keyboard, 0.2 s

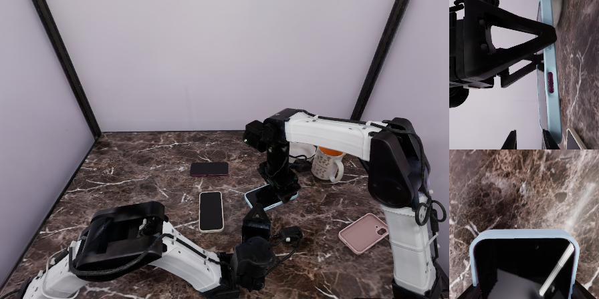R 154 569 482, 14 99 4, 42 -2 -91, 75. L 84 556 402, 18 3 98, 2 100 -3, 23. Camera 666, -1 64 76, 100 1 0

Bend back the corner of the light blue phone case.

R> r1 x20 L> a1 z41
